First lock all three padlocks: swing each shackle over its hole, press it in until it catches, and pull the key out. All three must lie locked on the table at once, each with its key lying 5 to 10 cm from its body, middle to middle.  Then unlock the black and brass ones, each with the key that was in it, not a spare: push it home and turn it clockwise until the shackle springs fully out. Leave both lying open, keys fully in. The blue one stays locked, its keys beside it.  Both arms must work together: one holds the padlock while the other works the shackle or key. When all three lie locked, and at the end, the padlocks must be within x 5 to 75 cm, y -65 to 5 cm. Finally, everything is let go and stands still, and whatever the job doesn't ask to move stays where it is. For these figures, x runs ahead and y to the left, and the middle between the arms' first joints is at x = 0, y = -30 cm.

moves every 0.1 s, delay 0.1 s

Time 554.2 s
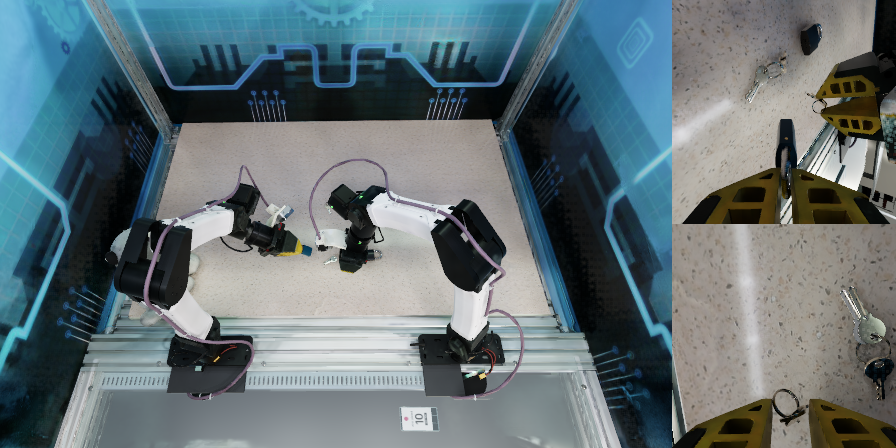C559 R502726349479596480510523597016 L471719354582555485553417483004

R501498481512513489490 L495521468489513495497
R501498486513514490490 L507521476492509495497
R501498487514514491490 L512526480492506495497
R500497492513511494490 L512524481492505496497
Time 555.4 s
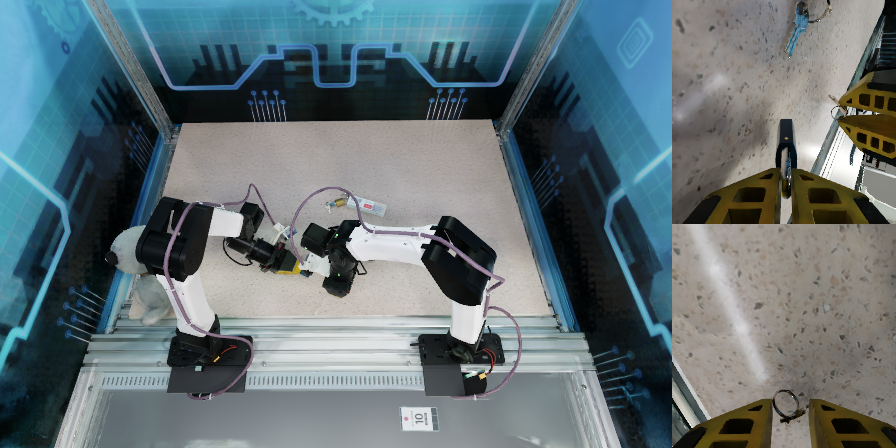C559 R497732338493600495530507595016 L472730348582551474547414481004

R492506507507502499490 L500498491494501500497
R493503507506501499490 L499499493495500501497
R495502507506501500490 L499499496
R496501507506501500490
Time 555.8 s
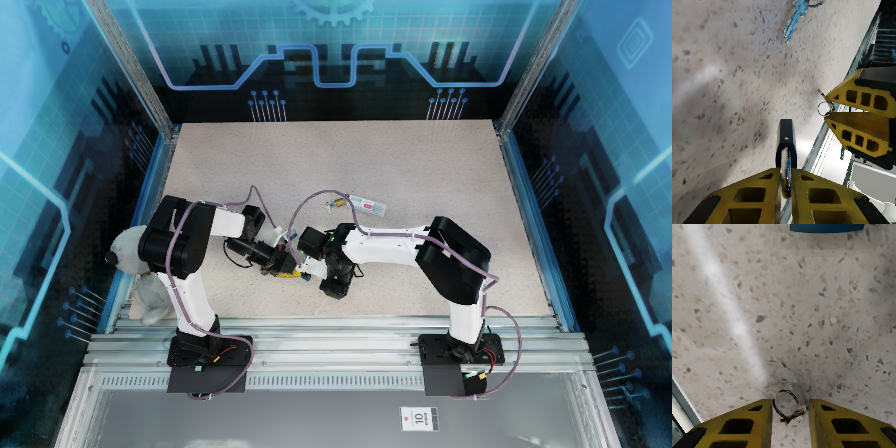C559 R496733338494600496531506595016 L472730346582549471547413486004

R497500507506501500490
R498500506506500500490
R498500506506500499490
R499500505504500499490
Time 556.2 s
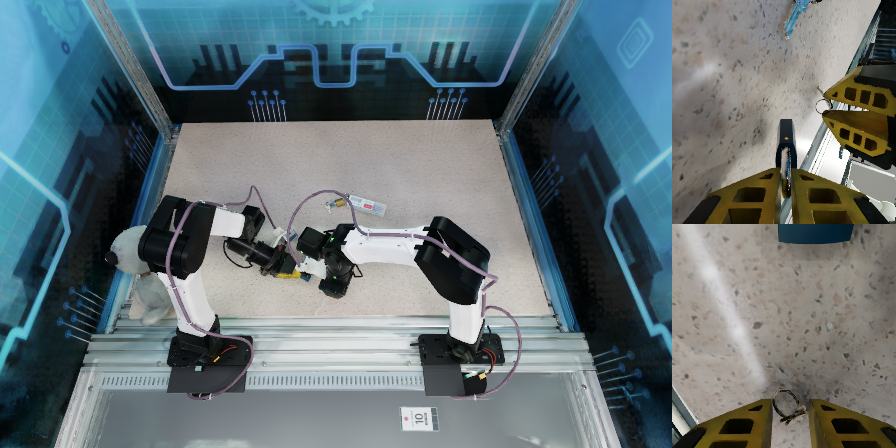C559 R495733339493600498531504595016 L472730346582549470547413487004

R500500504
R500500503
R500500503
hold
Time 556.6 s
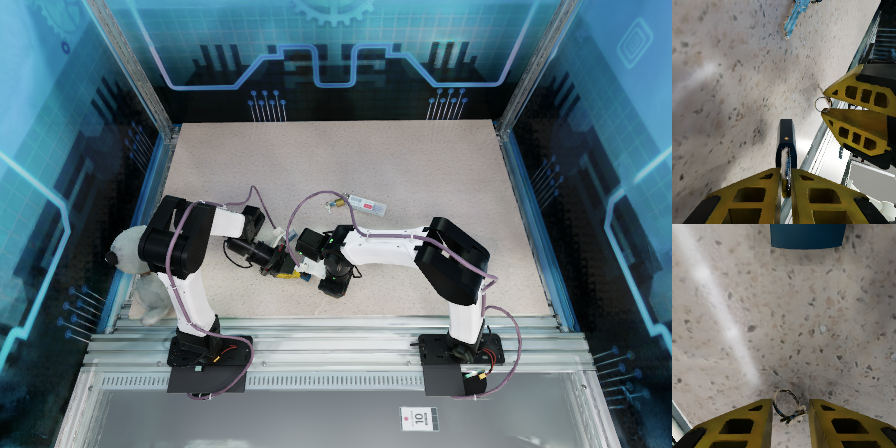C559 R496733339494600500531502595016 L472730346582549470547413487004

hold
R499500501500500500521 L500500501501500500514
R499500501500500501521 L500500501501500500509
R499500500500500501516 L500500501501500500506
